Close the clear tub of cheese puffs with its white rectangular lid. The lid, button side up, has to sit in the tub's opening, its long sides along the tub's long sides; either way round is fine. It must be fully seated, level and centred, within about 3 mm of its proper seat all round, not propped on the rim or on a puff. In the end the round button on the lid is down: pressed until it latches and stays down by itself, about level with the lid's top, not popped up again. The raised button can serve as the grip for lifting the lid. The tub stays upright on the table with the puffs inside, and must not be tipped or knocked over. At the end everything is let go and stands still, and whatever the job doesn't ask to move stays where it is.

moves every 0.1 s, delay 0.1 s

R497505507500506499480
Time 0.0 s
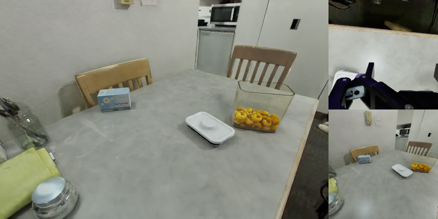C532 R562518294481597484441476423089e672431236

R494510514500512498480
R488519528499522497483
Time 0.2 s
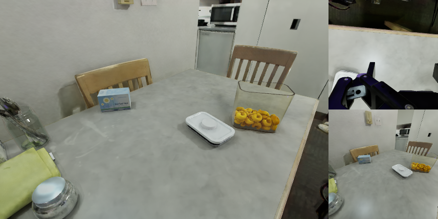C532 R562518294481597485439476424081e672431237

R483527539499530495494
R478535548498538494500
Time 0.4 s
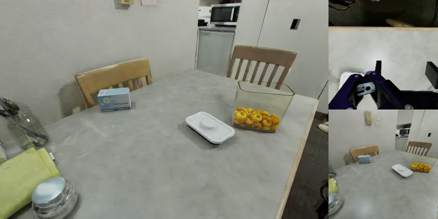C532 R561521298480597487431477431069e668429237

R474539553497543493500
R470540556497546493500
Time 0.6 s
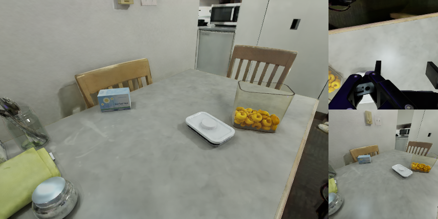C532 R559526304481598491419479446070e661426239

R468540558496547493500
R466540559496547493500
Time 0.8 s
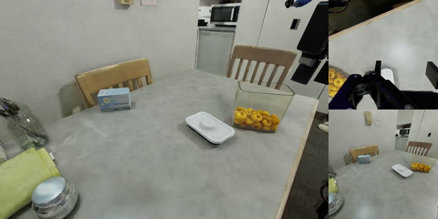C532 R557530310482598494410481461070e654423242

R466540559496548493500
R467541561496547493500
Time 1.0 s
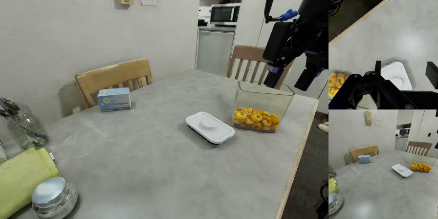C532 R553536318484599497403483485070e644420248

R468542561497547493500
R468542562497547493500
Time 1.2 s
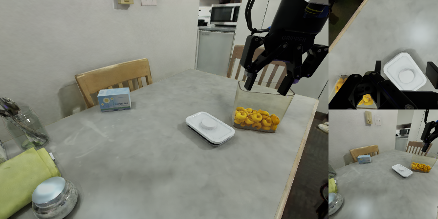C532 R549542326486599499401487509070e634419256

R467543562497547493500
R467543561497547493500
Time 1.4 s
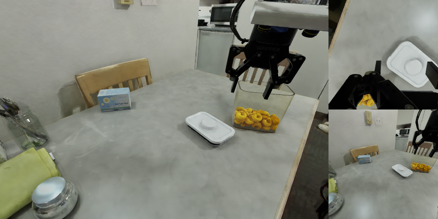C532 R545549337491600501408492539070e625421268

R466544561497547493500
R471546555498540494500
